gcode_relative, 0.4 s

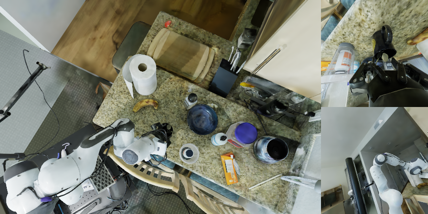R 581 -71 115, 62 7 -78, 5 99 14, 64. Camera 477 -153 1274, 12 18 -98, 84 -54 1

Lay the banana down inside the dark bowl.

G91 G1 X-0.3 Y-0.2 Z0.3 A-0.1 B-0.2 C-0.1 S68.2
